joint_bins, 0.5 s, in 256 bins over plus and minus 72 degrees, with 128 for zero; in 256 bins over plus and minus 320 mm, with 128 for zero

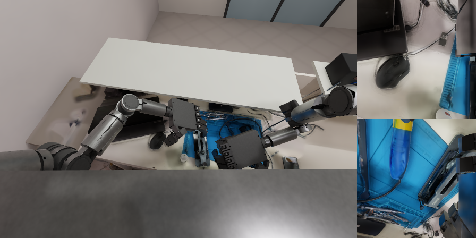R joints -25 82 77 46 -106 -95 -18, 217 -246 105, 42 -1 -91, -35 -92 -15, 73, tips -106 -36 152, -144 -112 150, -122 -133 151, -51 -80 43, -35 -101 42. L joints -114 -108 -76 53 -44 -61 -93, 306 10 144, -7 49 -87, 72 -58 -39, 163, tips -105 7 160, -199 181 114, -177 205 114, -47 84 40, -29 104 40. Torso joints 36. Base. Camera 37 0 799, 47 0 -88, 0 -100 -1

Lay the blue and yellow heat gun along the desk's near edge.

129 123 124 134 128 130 114 112 128 128 128 128 128 128 128 128 128 128 128 128 128 128 128 127 129 131 127 125 129 127 246 128 128 128 128 128 128 128 128 128 128 128 128 128 128 128 128 128 128 128
